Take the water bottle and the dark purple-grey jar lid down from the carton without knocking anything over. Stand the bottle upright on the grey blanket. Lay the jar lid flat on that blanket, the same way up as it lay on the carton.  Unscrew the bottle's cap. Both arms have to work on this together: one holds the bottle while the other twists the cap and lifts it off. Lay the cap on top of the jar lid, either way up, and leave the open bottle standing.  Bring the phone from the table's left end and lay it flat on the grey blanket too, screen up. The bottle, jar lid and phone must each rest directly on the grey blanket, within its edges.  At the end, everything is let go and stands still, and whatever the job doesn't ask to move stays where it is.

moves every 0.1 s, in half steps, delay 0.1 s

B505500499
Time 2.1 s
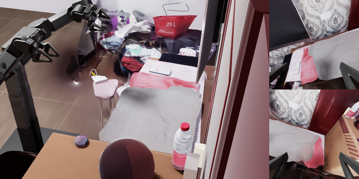C537 R405718595591535479490469405099e318732551 L456734716591536479467531411099e410729798

B510500500
B515500500
B519500500
B520500500
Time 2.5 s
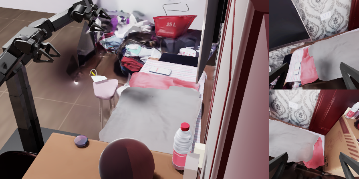C537 R407718595591535479490469405099e319732551 L457734716591536479467531411099e411729797

B520500500
B520500501
B520500501
B520501501
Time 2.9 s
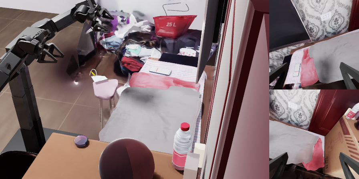C537 R411718594591535479490469405099e324732550 L462734715591536479467531411099e416729796

B520501501
B520501501
B520501500
B520501500
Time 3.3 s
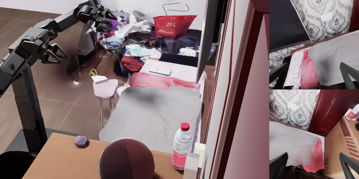C537 R417718592591535479490469405099e329732548 L467734713591536479467531411099e421729795

B520501500
B521501501
B521501501
B521501501
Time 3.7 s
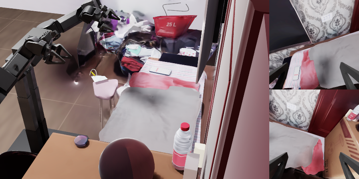C537 R421718591591535479490469405099e333732547 L471734712591536479467531411099e425729794

B520501501
B520502501
B520502501
B520502501
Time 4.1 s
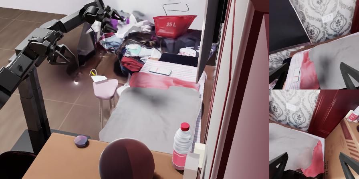C537 R426718590591535479491469405099e339732546 L477734711591536479467531411099e431729793

B520501501
B520501501
B520501501
B520501501
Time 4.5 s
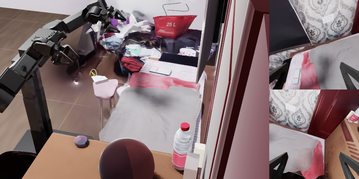C537 R430718589591535480491469405099e343732545 L481734711591536480467531411099e435729792

B520501501
B521502501
B521502501
B521502501
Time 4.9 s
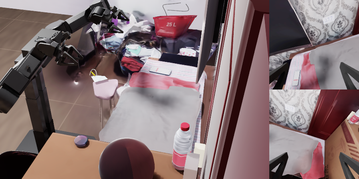C537 R436718588591535480491469405099e349732544 L486734710591536480468531411099e440729791

B520502501
B520501501
B520501501
B520501501
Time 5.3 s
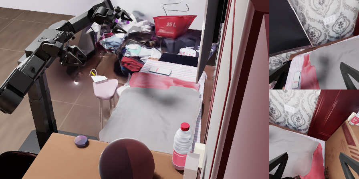C537 R441718588591535480491469405099e354732543 L491734709591536480468531411099e444729790

B520501501
B520501501
B520501501
B520502501
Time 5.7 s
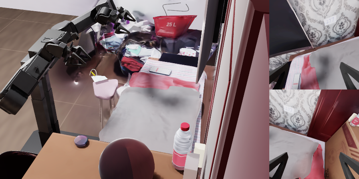C537 R446718587591535480491469405099e358732542 L496734708591536480468531411099e449729789

B520502501
B521502501
B521501501
B521501501
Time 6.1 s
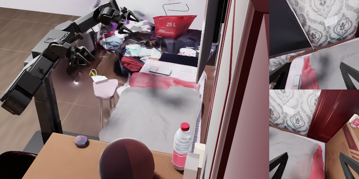C537 R450718586591535480491469405099e363732541 L500734707591536480468531411099e453729789

B520501501
B520501501
B520502501
B520502501
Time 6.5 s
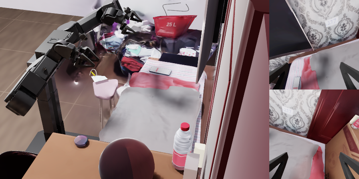C537 R455718585592535480491469405099e368732540 L504734707591536480468531411099e458729788

B520502501
B520501501
B520501501
B520501501
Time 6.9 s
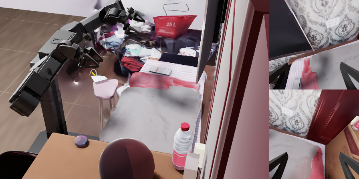C537 R460718584592535480491469405099e373732539 L509734706591536480468531411099e462729787

B521501501
B521501501
B521502501
B520502501
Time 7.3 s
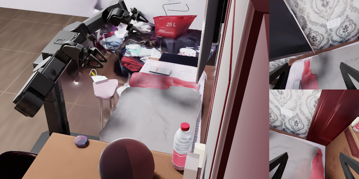C537 R465718583592535480492469405099e378732538 L514734705591536480468531411099e467729786

B520502501
B520501501
B520501501
B520501501
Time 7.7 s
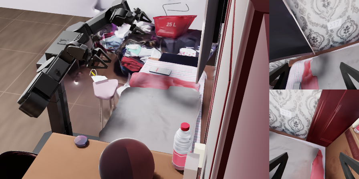C537 R470718583592535481492469405099e383732537 L519734704591536481468531410099e471729785

B520501501
B520501501
B520502501
B521502501
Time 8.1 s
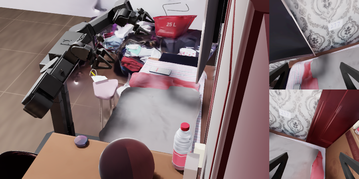C537 R474718582592535481492469405099e387732536 L523734703591536481468531410099e476729784

B521502501
B521501501
B520501501
B520501501
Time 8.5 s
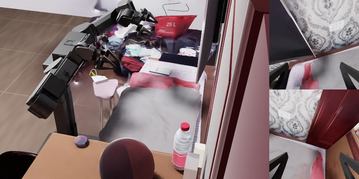C537 R479718581592535481492469405099e392732536 L528734703591536481469531410099e481729783

B520501501
B520502501
B520502501
B520502501
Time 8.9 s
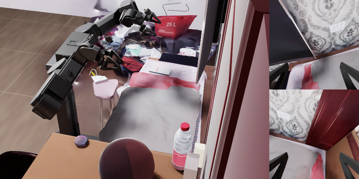C537 R485718580592535481492469405099e398732534 L533734702591536481469531410099e486729782

B520501501
B520501501
B521501501
B521501501
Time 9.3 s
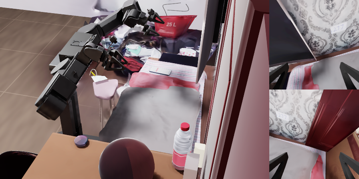C537 R490718579592535481492469405099e403732534 L538734701591536481469531410099e490729782

B521501501
B521502501
B520502501
B520502501
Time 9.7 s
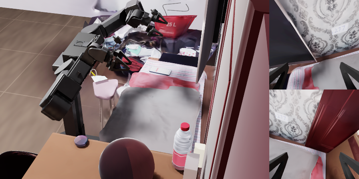C537 R495718578592535481492469405099e408732533 L543734700591536481469531410099e495729781

B520501501
B520501501
B520501501
B520501501
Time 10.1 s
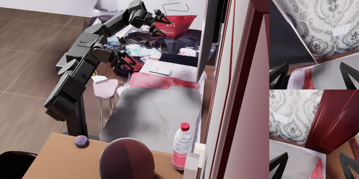C537 R499718577592535481492469405099e413732532 L548734700591536481469531410099e500729780

B520502501
B520502501
B520502501
B520501501
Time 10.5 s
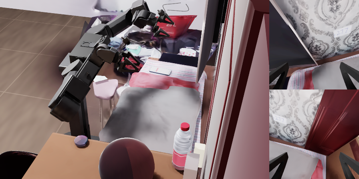C537 R504718577592535481493469405099e417732531 L552734699591536481469531410099e504729779

B521501501
B521501501
B521501501
B520502501
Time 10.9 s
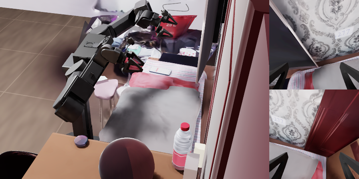C537 R509718576592535482493469405099e423732530 L557734698591536482469531410099e509729778

B520502501
B520502501
B520501501
B520501501
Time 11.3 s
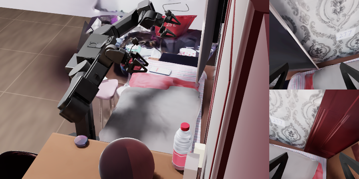C537 R514718575592535482493469405099e428732529 L562734697591536482469531410099e514729778

B520501501
B515501501
B511501500
B506501500
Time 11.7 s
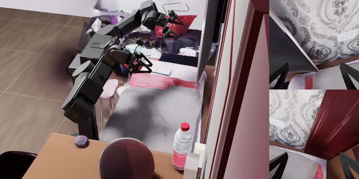C537 R518718574592535482493469405099e432732528 L566734697591536482470531410099e517729777

hold
hold
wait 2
R491504486502508502500 L498514509501500504500
R480508472505516505500 L496526519501500506500
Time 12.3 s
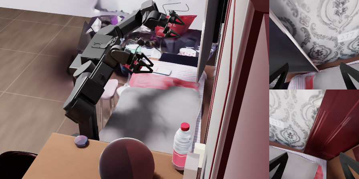C537 R519718574591536481492470405099e432732528 L566735697591537482469531410099e517730778

R473508461505522505500 L494546536501498512500
R468508454505524505500 L488562548501498516500e456514542
R472508465505518505500e464494506 L487550542503498512500e457506536
R474506467505518503500e455482510 L485546544504498509500
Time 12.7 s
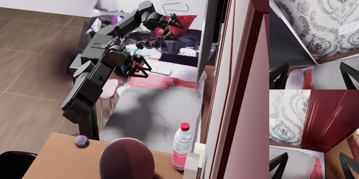C537 R514720567586541470481472406099e429732528 L566744703587546483467528410099e513733782

R472506467503518503500 L486550540502500510500
R470512466503520505500 L484566550501498516500
R478512476503514503500 L487548535503498512500
R477508478503512503500 L487542535502498510500e462512524
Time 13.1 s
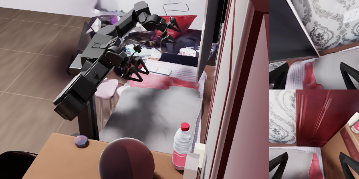C537 R509721560580544459468474409099e421727531 L563754713583554485466527410099e504737790

R478514472506516507500 L487552535503500514500
R470508467505520505500 L485564552504496518500
R481506478503514503500 L490542539500496510500
R482506481501512506495 L489550535501498512500
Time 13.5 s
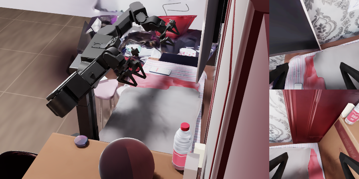C537 R505723555574548454460477411099e415725533 L562762718579559486464526410099e497740794

R477506476503516505495 L488558539503500514500
R471502469503518505500 L486568556504494518500
R481502479501512504500 L491550543501494514500
R480502476501514504500 L492548537501496514500
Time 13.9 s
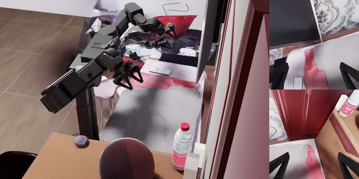C537 R501725550568552448453477415094e410721536 L559772725574566486462524411099e489743798

R475502471503518505500e471470527 L493556544503498514500
R470498466503522505500 L493568561502494518500
R478494474500516502500 L496550550501492514500
R480500474503514503500 L498548546503492512500
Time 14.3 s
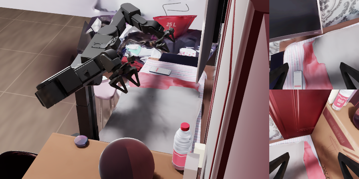C537 R497726545560556443445477420094e405717540 L557782732567573487459521411099e482745801

R473502471505518503500e471470529 L496556546503496514500
R468500466505522503500e467462536 L491568561502492520500
R476494474499516504500 L494548550501492514500
R478500474503516503500 L496548546503494512495
